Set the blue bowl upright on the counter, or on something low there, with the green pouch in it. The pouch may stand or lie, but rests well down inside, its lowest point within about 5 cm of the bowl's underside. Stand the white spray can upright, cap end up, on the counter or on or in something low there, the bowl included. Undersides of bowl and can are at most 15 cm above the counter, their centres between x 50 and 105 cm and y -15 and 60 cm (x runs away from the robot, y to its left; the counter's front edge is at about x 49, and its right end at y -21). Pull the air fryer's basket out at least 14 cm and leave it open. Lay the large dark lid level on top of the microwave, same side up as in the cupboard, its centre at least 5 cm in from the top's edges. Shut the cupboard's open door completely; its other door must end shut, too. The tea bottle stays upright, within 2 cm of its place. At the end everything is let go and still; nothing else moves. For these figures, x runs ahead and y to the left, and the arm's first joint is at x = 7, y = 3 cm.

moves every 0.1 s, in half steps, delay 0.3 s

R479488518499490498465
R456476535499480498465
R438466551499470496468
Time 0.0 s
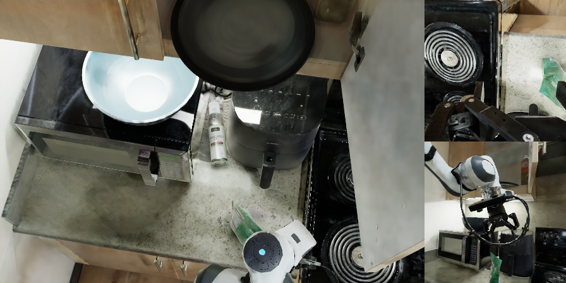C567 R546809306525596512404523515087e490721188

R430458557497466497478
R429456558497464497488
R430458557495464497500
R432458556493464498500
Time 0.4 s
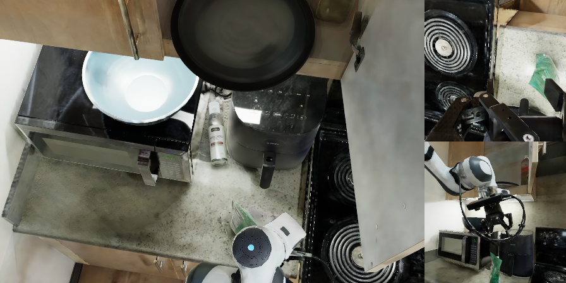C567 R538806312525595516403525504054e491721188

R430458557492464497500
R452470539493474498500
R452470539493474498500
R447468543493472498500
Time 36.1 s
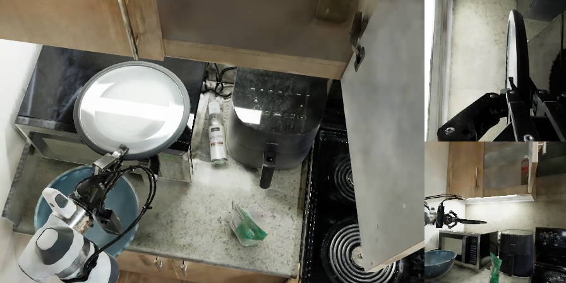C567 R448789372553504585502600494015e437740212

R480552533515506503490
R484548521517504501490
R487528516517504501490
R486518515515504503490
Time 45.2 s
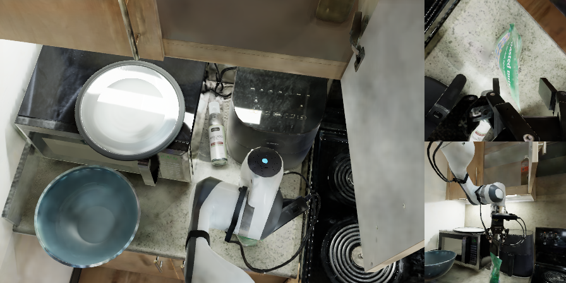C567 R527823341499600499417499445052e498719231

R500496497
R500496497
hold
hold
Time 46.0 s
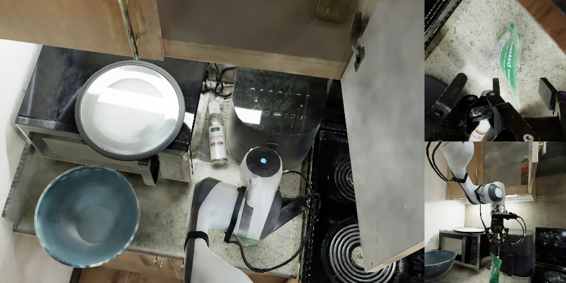C567 R527822341500600500417500444052e498719231

R495558494500498500500
R495554497
R495562504
R496562511
R497562515
R497558515
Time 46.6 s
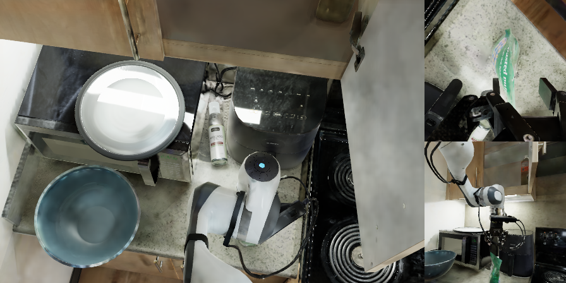C567 R526827338500600498417499444052e498719231

R499546517
R499538517
R500532518
R500532518
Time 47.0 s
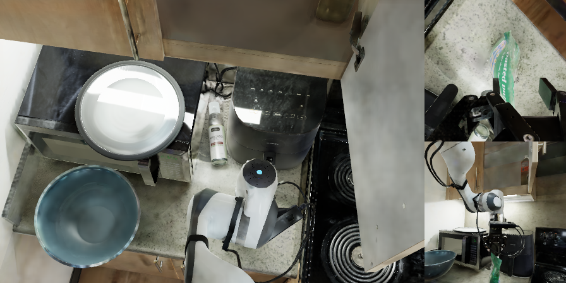C567 R525835338500600498417498444052e499719233

R500532518
R500532518
R499532517
R499526517
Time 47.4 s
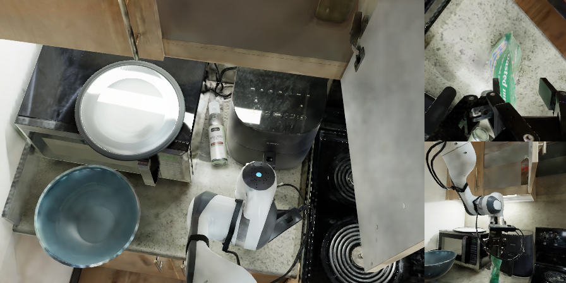C567 R525838338500600498418499443052e499720235

R499520517
R500516518
R500512518
R499510514
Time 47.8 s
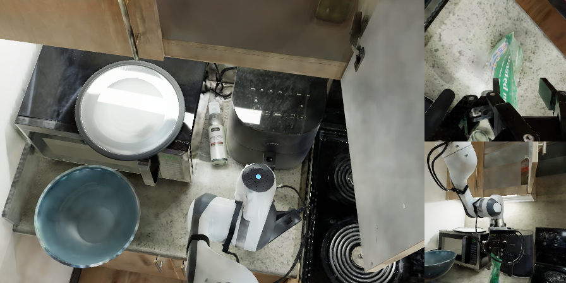C567 R525841337500600498418499443052e500720236

R501508510
R502504506
R503500503
R504498502
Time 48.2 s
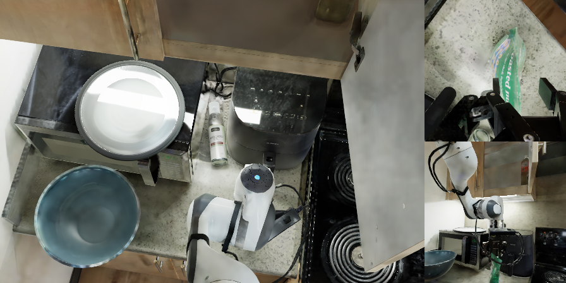C567 R525843339500600500417500444052e500721237

R503496500
R503496500
R503496500
hold
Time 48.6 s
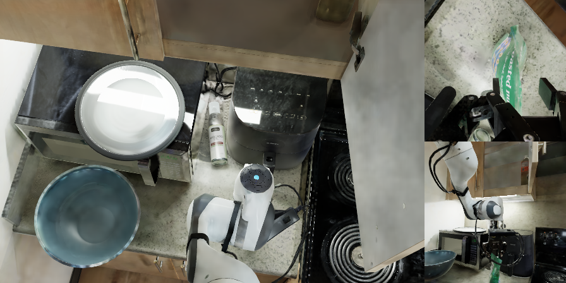C567 R525843340500600500417500444052e500721238

hold
hold
hold
hold
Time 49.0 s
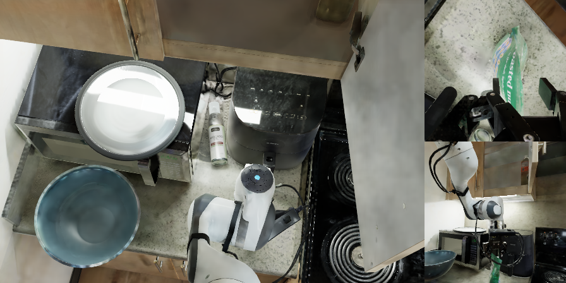C567 R525843340500600500417500444052e501721238

hold
R499500498498498501460
R499498498498498501460
R499498498498498501460
R499498498498498501461
R500498497498498501471
R500498497498498501480
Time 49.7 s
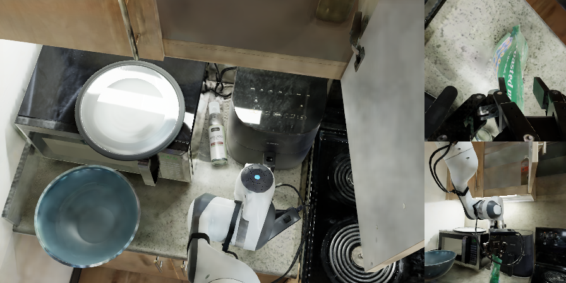C567 R525843340500600500417500444029e501721238

R500498497498498501490
R499498498498500501491
R499466498498500501491
R498434501500500500491
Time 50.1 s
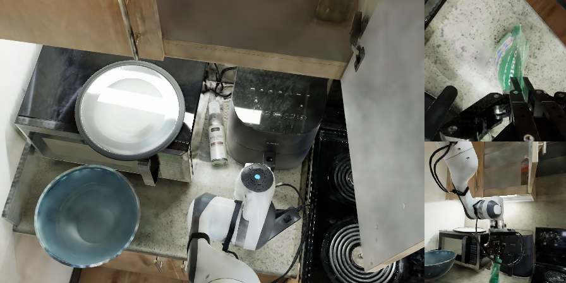C567 R525842340500600500418500443009e501721238

R500390503
R498354501
R482338500
R463334500
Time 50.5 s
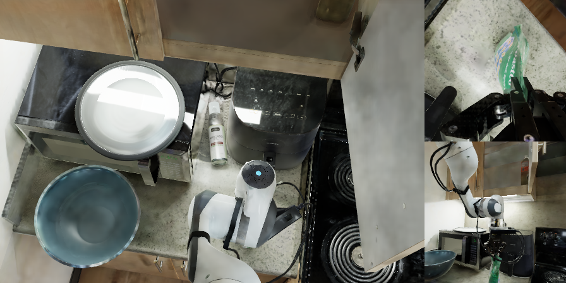C567 R526837340500600498418499443007e500720235

R423360503
R392386503
R380428505
R382458506503506503493
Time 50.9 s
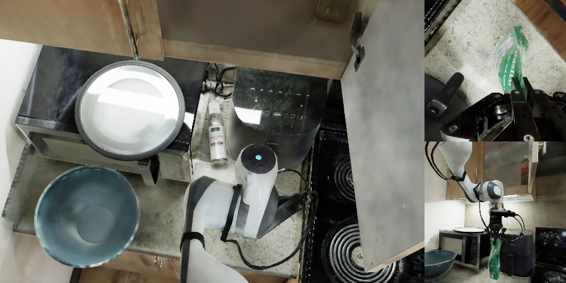C567 R523814340501600498419500442006e496718228

R390476507503506503493
R423486505503506503493
R423488505501506502493
R419490506503508503493
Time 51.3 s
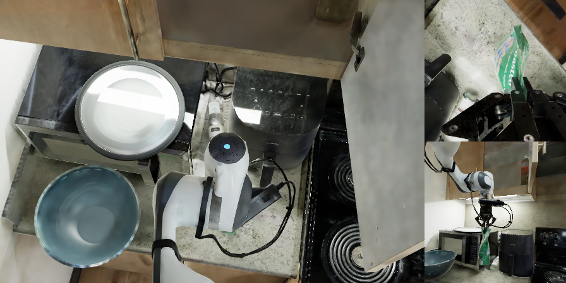C567 R505805341501600498419500441006e492718224

R405490505503508503493
R420490505503506503493
R417490505503506503493
R414490508503506503493
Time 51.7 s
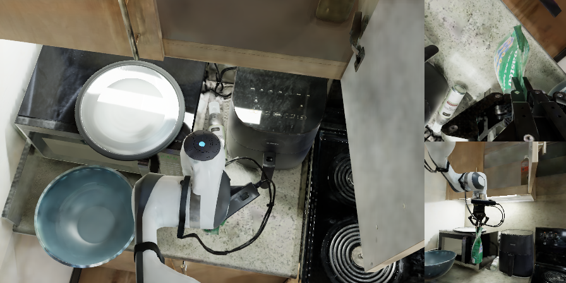C567 R496805341501600498419500441006e491718224

R403492509503508503493
R418494509503506503493
R417494511503506503493
R414496513503506503493
